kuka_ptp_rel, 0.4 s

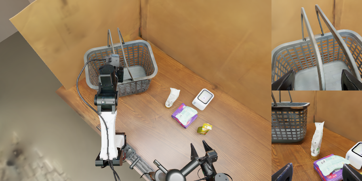R joints 12 47 15 28 -44 -1, 247 -79 248, 57 82 -4, 82 -57 -1, 60. L joints 42 61 90 -51 0 7, 225 452 456, 70 62 -37, 63 -77 -11, 54. Camera -59 40 1150, 32 31 -89, 66 -75 -2

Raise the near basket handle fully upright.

END
